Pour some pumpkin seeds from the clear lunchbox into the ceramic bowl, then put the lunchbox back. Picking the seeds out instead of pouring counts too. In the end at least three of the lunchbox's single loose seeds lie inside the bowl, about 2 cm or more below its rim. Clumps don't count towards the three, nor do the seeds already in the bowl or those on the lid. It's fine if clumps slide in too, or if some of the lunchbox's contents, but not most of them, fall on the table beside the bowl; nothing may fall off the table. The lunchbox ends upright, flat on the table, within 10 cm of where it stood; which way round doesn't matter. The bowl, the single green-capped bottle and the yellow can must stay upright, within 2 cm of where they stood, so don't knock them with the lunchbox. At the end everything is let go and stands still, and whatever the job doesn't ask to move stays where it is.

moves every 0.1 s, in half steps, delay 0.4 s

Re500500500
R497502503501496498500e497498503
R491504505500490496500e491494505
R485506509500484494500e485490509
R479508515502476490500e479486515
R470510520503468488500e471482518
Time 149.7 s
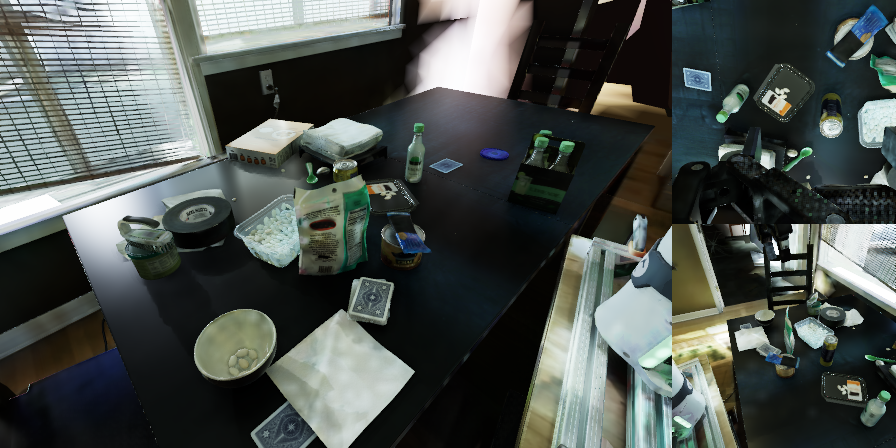C536 R547500386501596527431520431088e638451291

R465512527502462486500e464480524
R459512531502458484500e458476528
R454514537501452481500e449474533
R450516542502448479500e443472537
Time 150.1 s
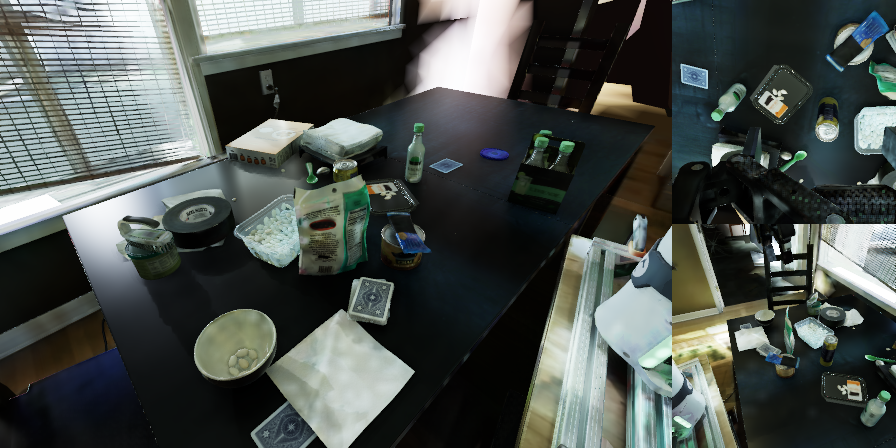C536 R546502386502596527436522426088e637450292

R447520545501442477500e437472541
R443524548501438477500e434472544
R441528549500434474500e428474548
R436532549500430474500e426476552
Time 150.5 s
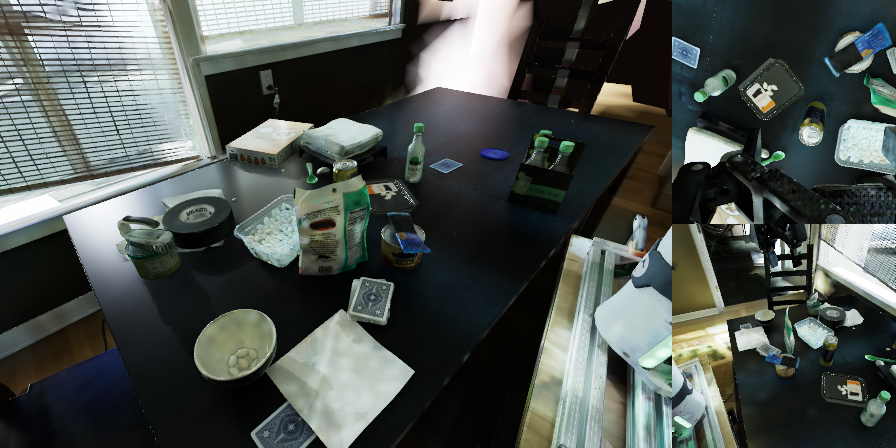C536 R540506387503596526455525414088e633447295

R432538550498428473500e422478556
R428544548496424472500e421480560
R425548549494422474500e417484563
R424554546494418474500e418488568
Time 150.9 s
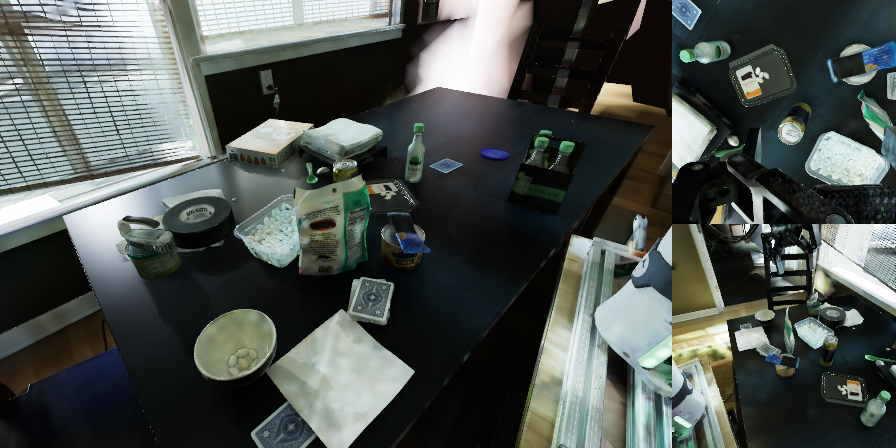C536 R532512391506596527486527405088e625444301

R421558545491416475500e417492569
R420564542490414476500e418496572
R418568540490414476500e419500575
R418572535490414478500e421506575
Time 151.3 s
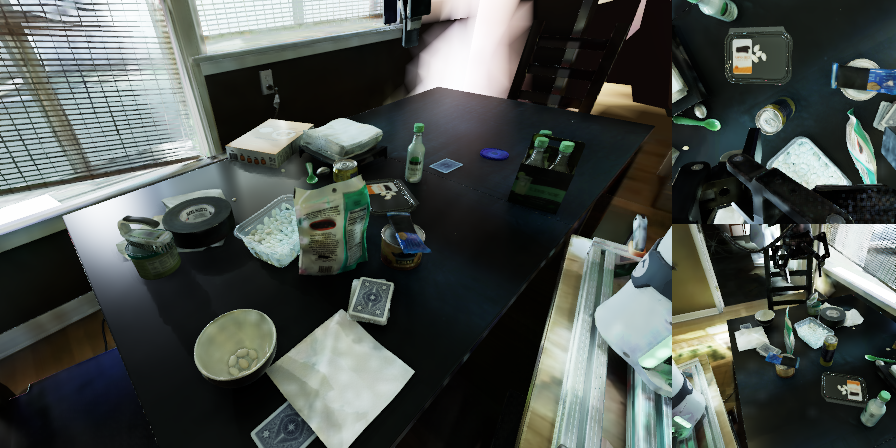C536 R523520394508596526526523406088e615441309

R418576531487412479500e423510576
R418578526486412481500e425514577
R418580524485412483500e426518578
R418582520486412486500e429522577
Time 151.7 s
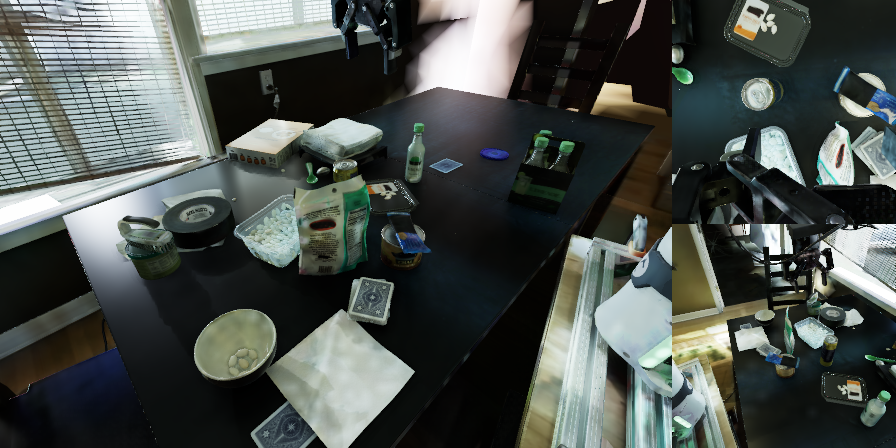C536 R513532397510597524565512425088e605441318

R418582514486414488500e432526576
R419582507485416489500e434530574
R422580506483418493500e439534574
R426580506484420496500e444536572
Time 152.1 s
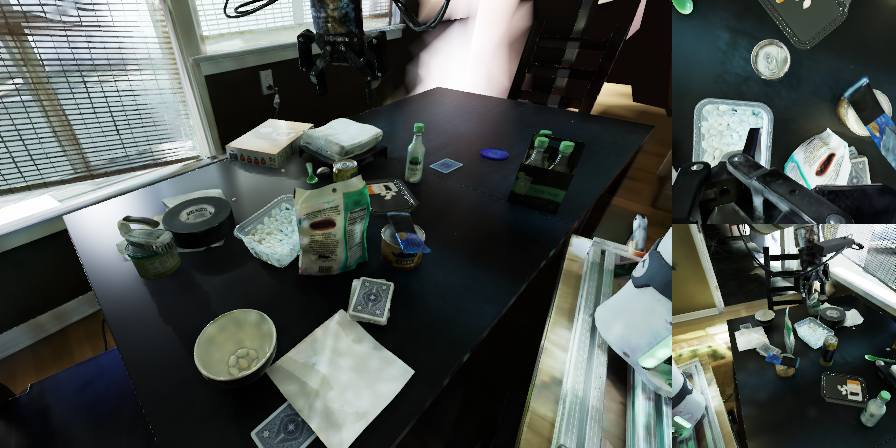C536 R503545398510597520591499460088e595442328

R430578506484422498500e447538569
R434576503486426498500e453540567
R435570499487430501500e456540564
R438566498487434501500e459540561
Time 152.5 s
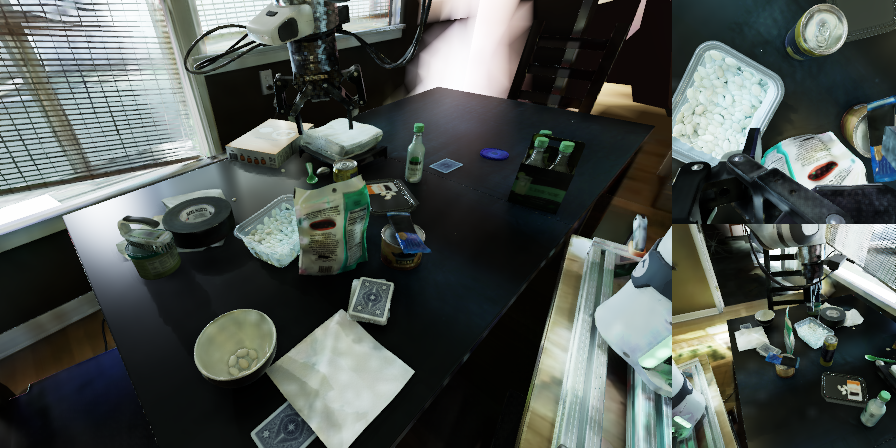C536 R493558396508599515600492501088e586446337

R441562497488438504500e464540556
R445556497490442504500e467540553
R449552498489446506500e471538549
R453546498491452507500e475536544
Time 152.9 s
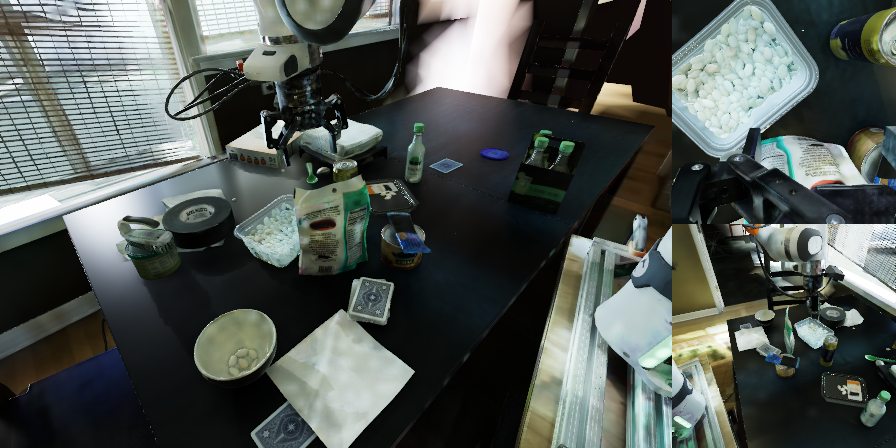C536 R486571393506599509592491537088e580451345

R459538500491458507500e479532539
R462532502493464506500e484528534
R466524503495470507500e488524530
R470518505495476507500e490520524
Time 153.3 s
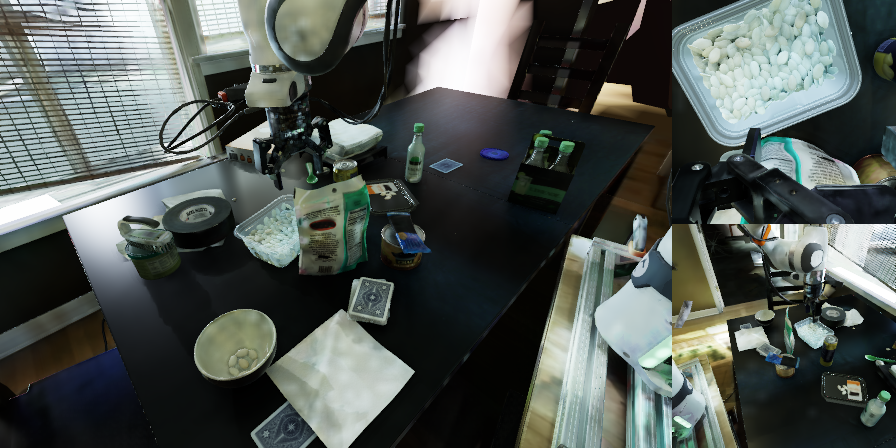C536 R480580390504600504578495562088e575455351

R477510508498484506500e494516519
R483504510500488504500e498510514
R485498511500492504500
R486496512500494504500
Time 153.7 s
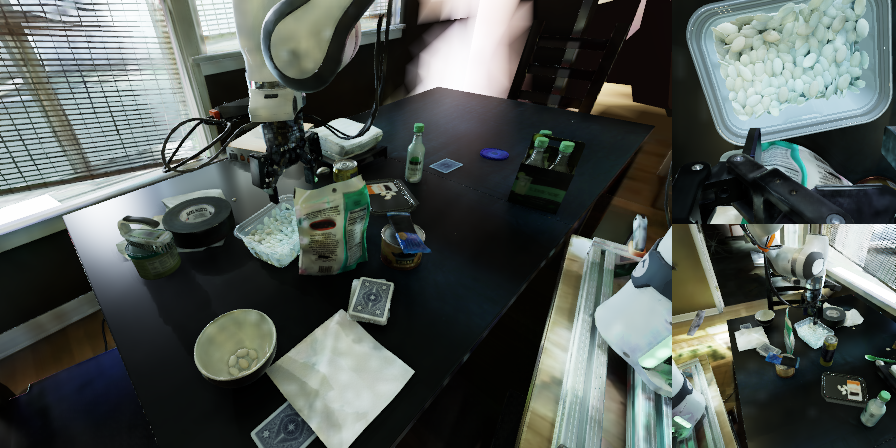C536 R477585388502600500567498574088e572459355

R486496512500496504500
R488496512
R491498511
R492500508
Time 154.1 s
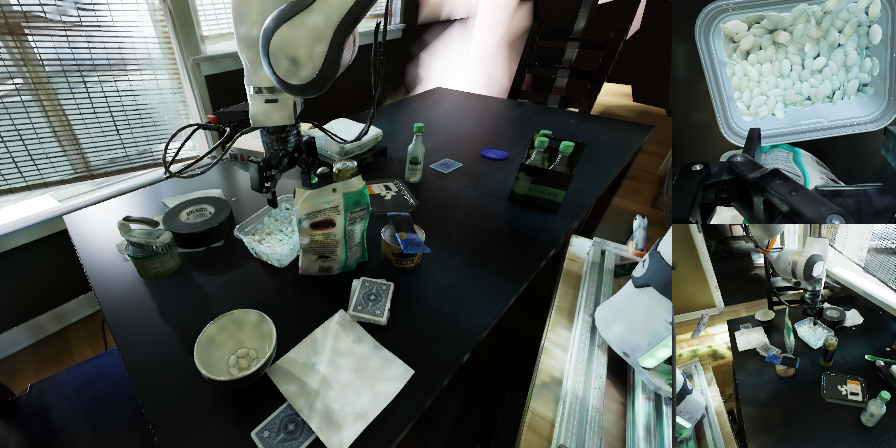C536 R476587388502600500564499577088e571460356

R497500503
hold
hold
hold
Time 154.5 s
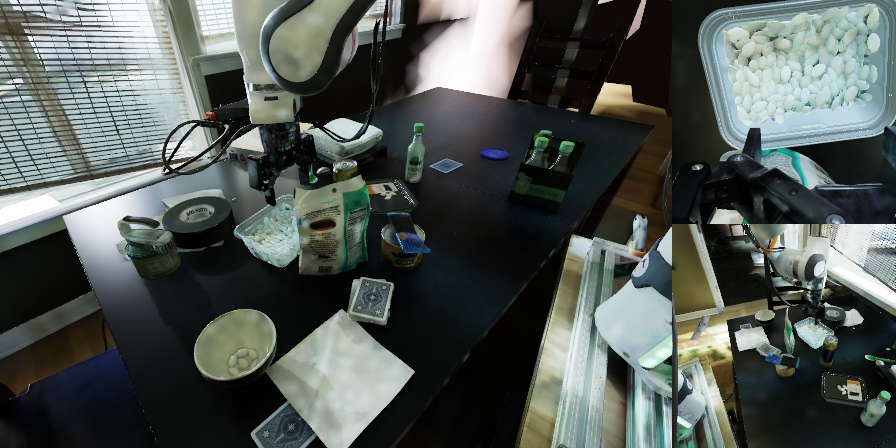C536 R474586389500600500563500578088e572460357

hold
hold
hold
R505530498500498500470
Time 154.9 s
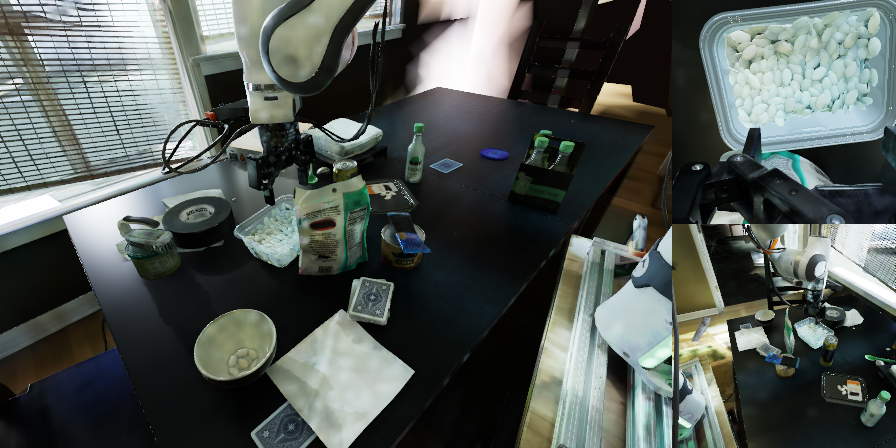C536 R474586389500600500563501578088e572461358

R508560497500496500470
R509578495500496500472
R511590494500498500482
R510588496501500498491e482542538
R509576495e485540535
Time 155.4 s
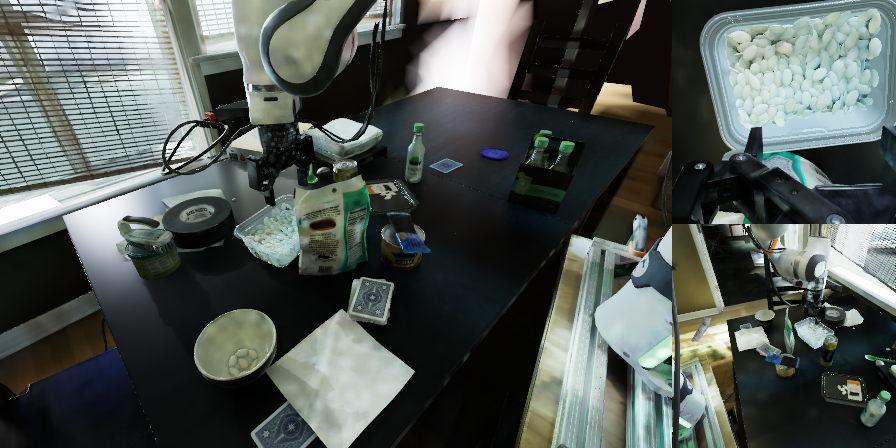C536 R474587389499600500562501579081e571461358

R504562495
R500548496
R496536498
R496528500
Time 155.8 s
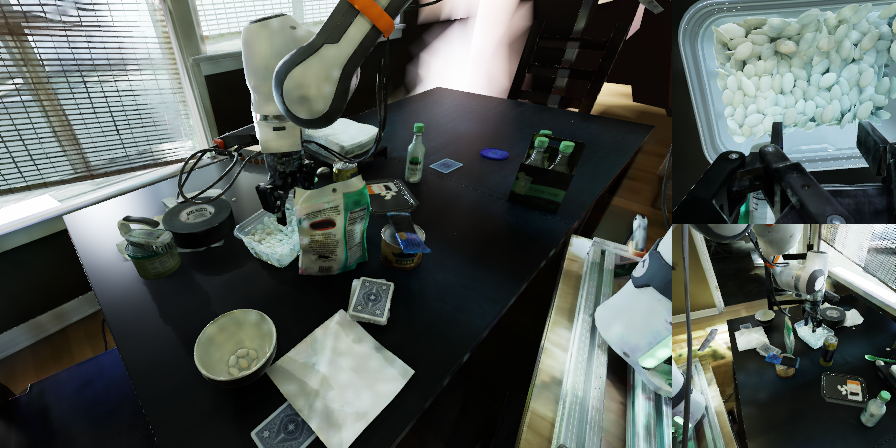C536 R475600389500600499559501581058e569466363

R497524503
R498524504e497518518
R498518504e501516518
R499512502
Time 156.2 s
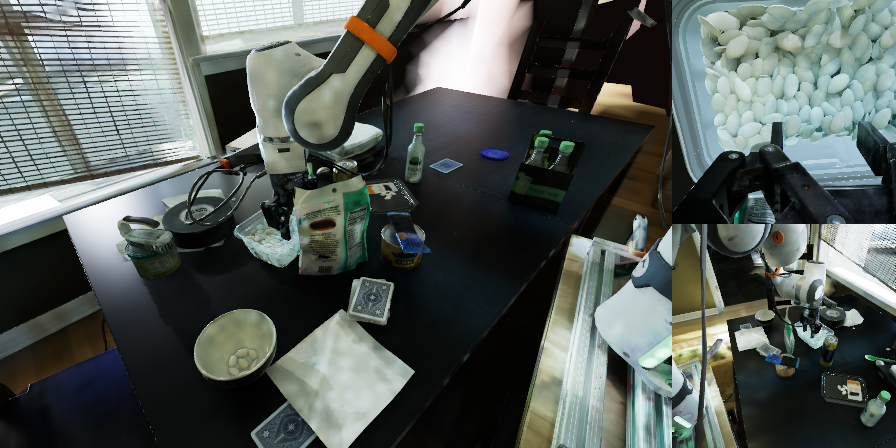C536 R476607388500600499558501581058e567471366

R500508500
hold
hold
hold
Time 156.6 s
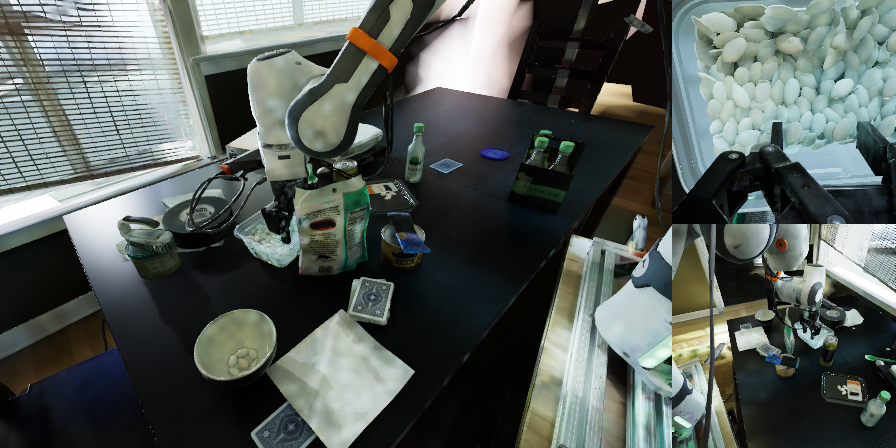C536 R476610388500600500558500581058e566472368

R501504498
R503506499
R503506499e505508513
R502506501e505508513
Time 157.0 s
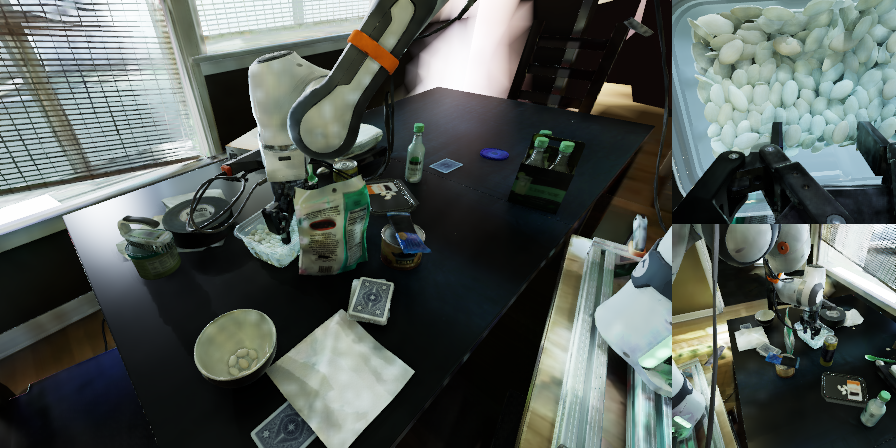C536 R476610389500600500559500581058e567473369

R502506501500500500494
R504504500498500499494
R504502500498498499495
hold
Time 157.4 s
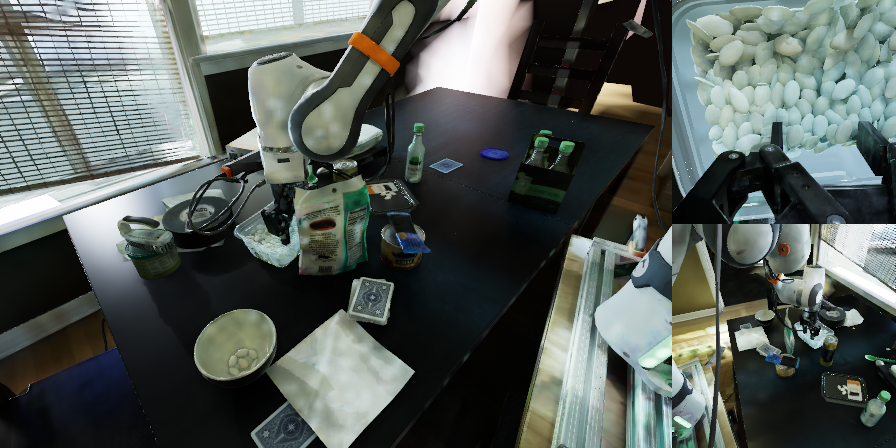C536 R475611388500600500561500579058e567474369

R503500499501498498460
R503500499501498498460
R505500498501498498460
R508504497499498497460
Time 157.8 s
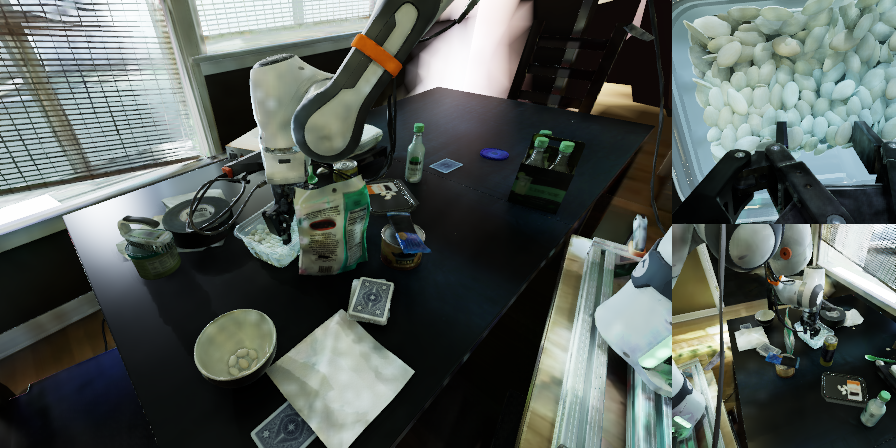C536 R475611388499600500561501579052e568474371

R509504493499498497469
R509504493499498497478
R509504493499498497478
R509504493499498497479
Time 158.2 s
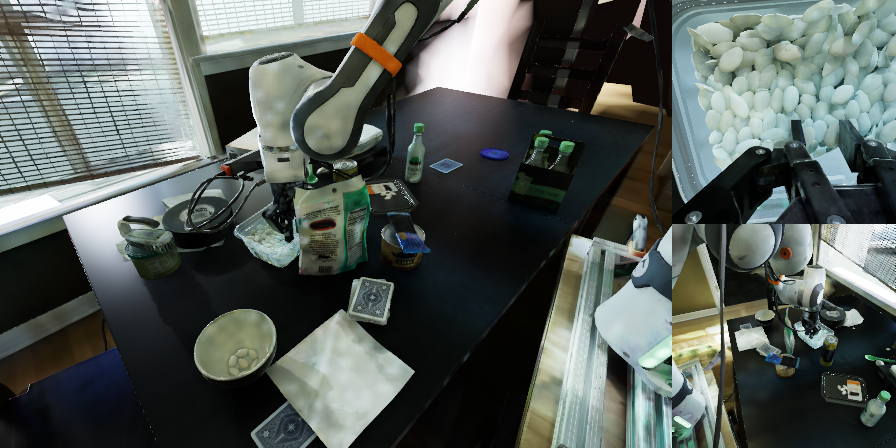C536 R475611389499600500561501579027e568474371

R509504493
R509504493499500497486
R509504493499500497489
R509504495499500497489e504502506
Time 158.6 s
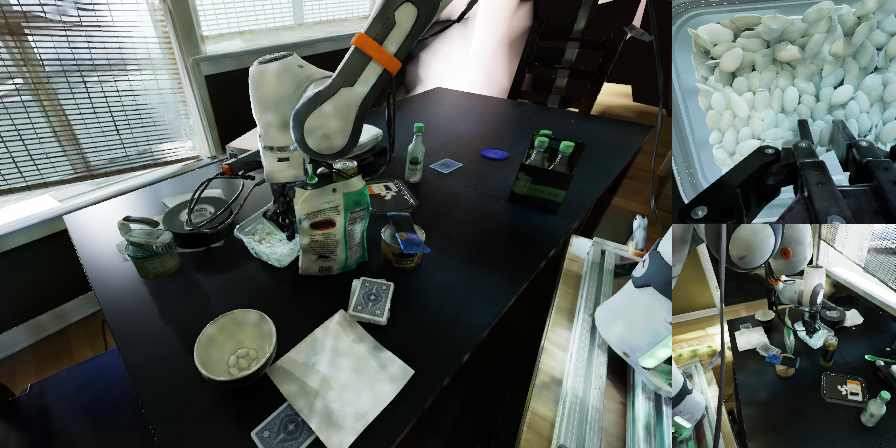C536 R475611389499600500561501579018e568474371

R509504495499500497489e504502506
R508504497
R504504500
R504504502
